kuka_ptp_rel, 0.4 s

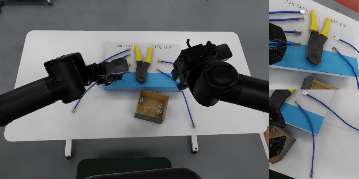R joints -82 -52 90 -122 -165 -51 -81, 454 -195 190, 15 -5 -99, -93 -34 -13, 21. L joints -63 38 -78 -102 27 48 -18, 541 28 98, 42 -45 -79, -91 -23 -35, 5. Camera 131 20 862, 40 -7 -92, -2 -100 6

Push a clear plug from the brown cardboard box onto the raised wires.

R: PTP_REL {A1 -0.02, A2 0.02, A3 0.00, A4 -0.01, A5 0.11, A6 0.00, A7 0.03}
R: GRIP(21.2)
L: PTP_REL {A1 0.67, A2 -1.02, A3 -0.40, A4 2.98, A5 -0.61, A6 -2.28, A7 -0.35}
L: GRIP(0.0)
